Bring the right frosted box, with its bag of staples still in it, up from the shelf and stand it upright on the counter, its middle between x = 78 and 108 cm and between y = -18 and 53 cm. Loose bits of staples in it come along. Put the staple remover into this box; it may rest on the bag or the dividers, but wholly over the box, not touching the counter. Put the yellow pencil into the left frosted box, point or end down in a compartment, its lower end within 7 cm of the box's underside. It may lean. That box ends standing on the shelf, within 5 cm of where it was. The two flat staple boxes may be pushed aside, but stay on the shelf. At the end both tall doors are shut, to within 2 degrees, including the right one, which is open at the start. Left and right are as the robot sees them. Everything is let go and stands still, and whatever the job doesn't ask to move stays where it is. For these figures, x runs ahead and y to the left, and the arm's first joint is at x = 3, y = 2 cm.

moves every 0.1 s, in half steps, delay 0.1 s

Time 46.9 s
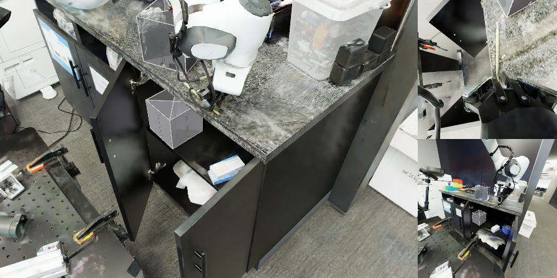C547 R502659427479594527581501559022e412549369

R500508506
R499506504
R499506504
R499506504
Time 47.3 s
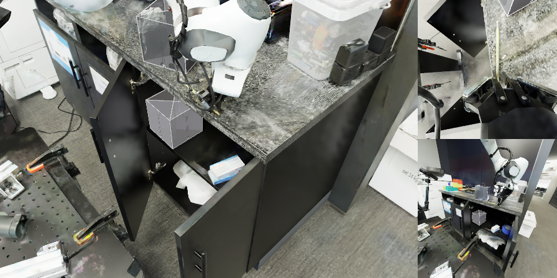C547 R502661428479594527581501559022e413550369

R501502504
hold
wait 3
R500502500502500499478
R500500500502500499478
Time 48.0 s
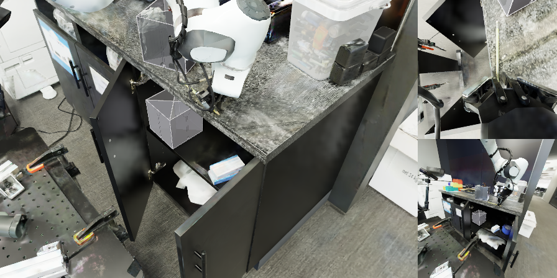C547 R502661428480594528581500559019e413550370

R498500499500500500481
R497498497498500501491
R495482495498500501493
R492464494498500501493
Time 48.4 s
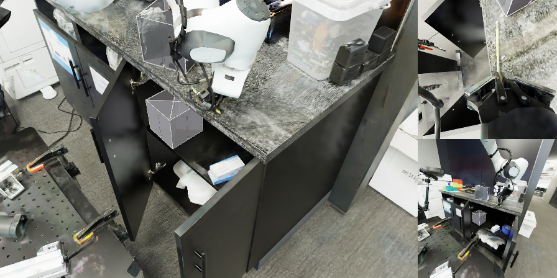C547 R502660428480594528581500559007e411547369

R485434492500500500493
R482416488
R487448491
R495486495
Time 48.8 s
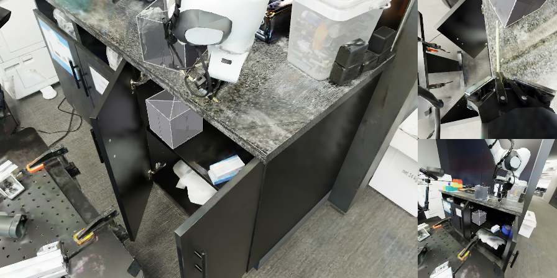C547 R500646427480594529581499559007e409543368

R499512498
hold
R500488500
R497496497
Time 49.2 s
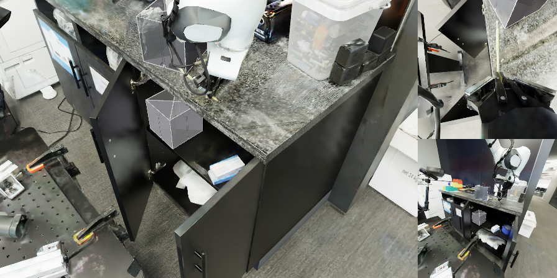C547 R500647428480594528581500559007e408542368

R499506496
hold
hold
hold
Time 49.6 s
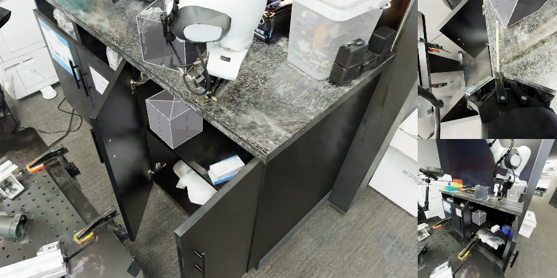C547 R500648427480594528581500559007e408540367

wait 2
R496500499512500491493
R491498498526498481493
R477500492534500474493
R468502488533500475493
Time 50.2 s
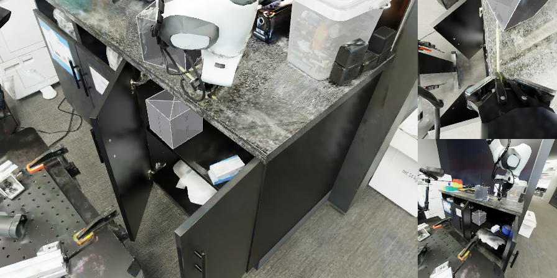C547 R497648427492590544579479558007e404533363

R460512488528498472493
R451520486525496469493
R444532486521494470493
R443538486515494471493
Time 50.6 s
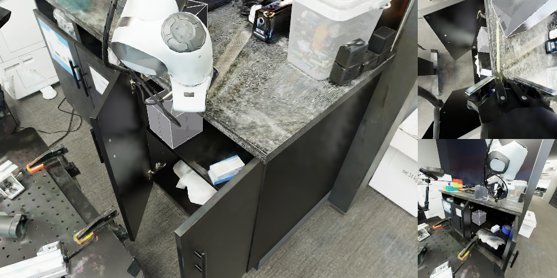C547 R488652424506582557571456555007e399526358

R458534491510494477493
R464540495506492478493
R465548501506488478493
R467556499504490478493
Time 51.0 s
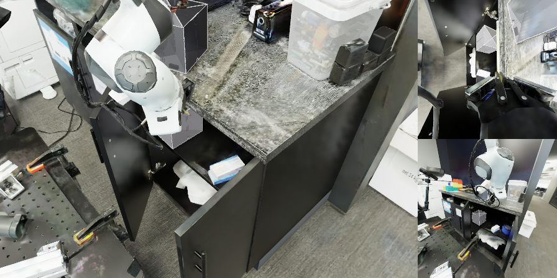C547 R479660423515577562558442557007e399526357

R475560509502488477493
R486558518501484473493
R491548519503488479493
R498552523504486478493
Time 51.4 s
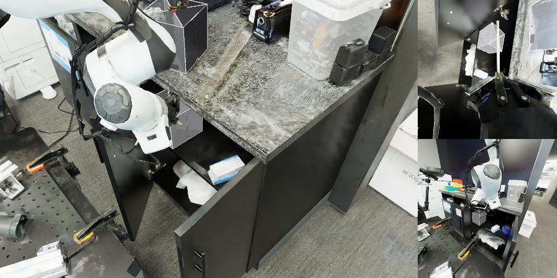C547 R474673427521572566539432562007e404532361

R506548531507482471493
R506538523505490480493
R505538526505490480493
R512528538509484473493
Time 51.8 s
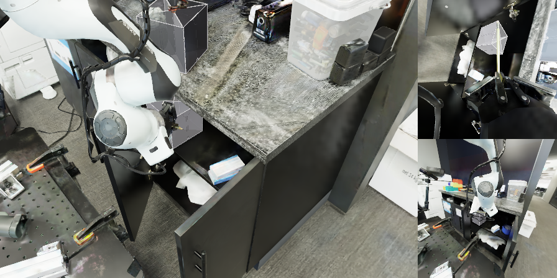C547 R474680431524567570523426563007e407539366

R517536547516482467493
R513546542514484469493
R519524538516486469493
R517514539516488469493
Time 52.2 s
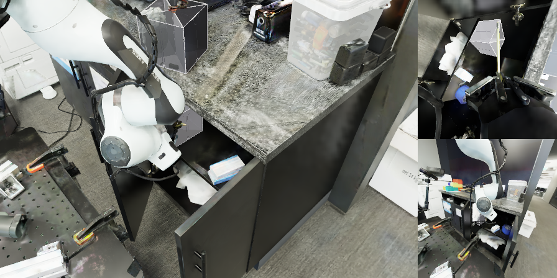C547 R477687441529552581497416555007e411549370

R512512538520488468493
R513516534520490468493e528556503
R514512529520490468493e529556499
R516506527520492468493
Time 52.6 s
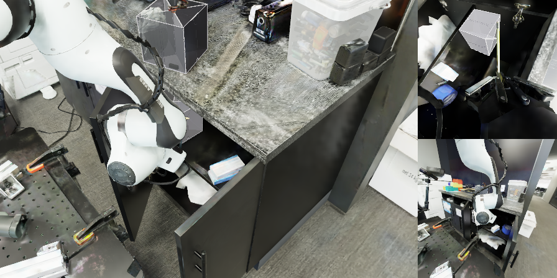C547 R479689449531532589472413541007e415559372

R511504524521492470493
R506506523521492470493
R508502521522492467493
R510502516522494467493
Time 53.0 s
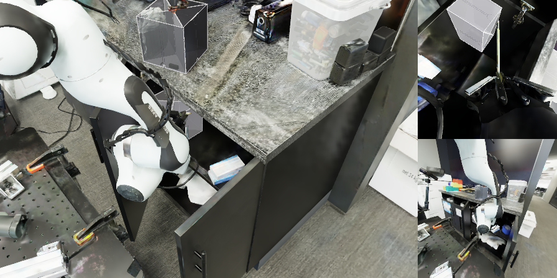C547 R480689454530510595450417525007e419571372

R506504513523494469493
R504502514523494469493
R505500511523494469493
R504500507523494469493
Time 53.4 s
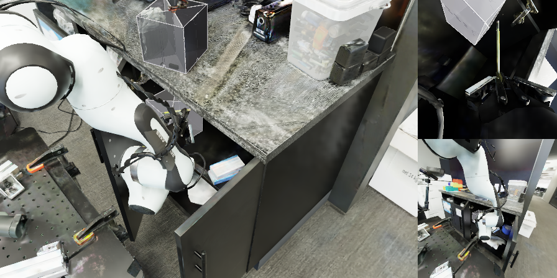C547 R481688457525485596429430507007e422588371

R502500508521494470493
R498500509519496470493
R482500532500496475493
R467502553482494478493
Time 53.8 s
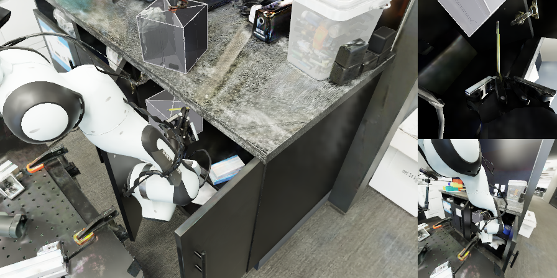C547 R480689459518473594417444500007e421597371

R477496544482496488493
R478498541484498488493
R472520534481498482493
R468516536481496484493
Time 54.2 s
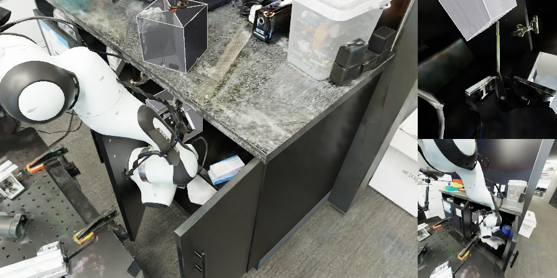C547 R473690468513485598411454504007e418593376

R470512550479496483493e482470526
R473524545474498480493e480474524
R477524529482498486493
R474526534481496484493
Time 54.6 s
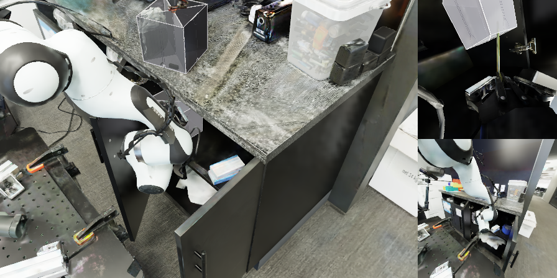C547 R467693478508498600406465507007e413589381

R476540535475496478493
R483530527480498487493
R484526527484496488493
R493536512481496484493
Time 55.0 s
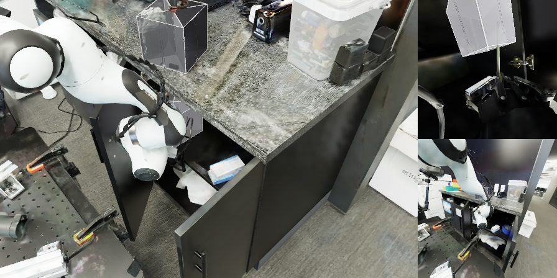C547 R462699484506511599403478508007e409588386

R492538515482496486493
R489530520492496492493e475524521
R496528509e481534513
R502530499
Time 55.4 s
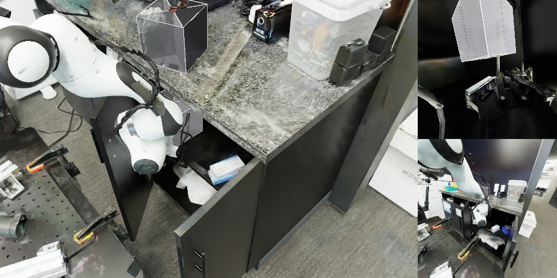C547 R460706487504519598401485507007e405591389

R502522499
R503512505500498500493
R502512506
R501518502
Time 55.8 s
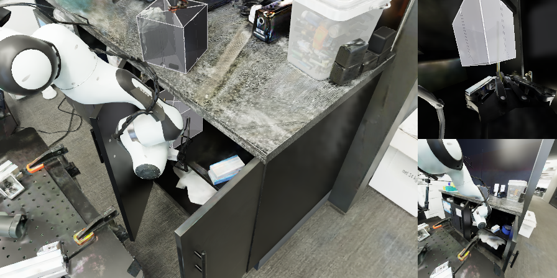C547 R460710487503519598401485506007e404596389

R500518500
R502512501502500499493
R503506503e491514505
Re493508504
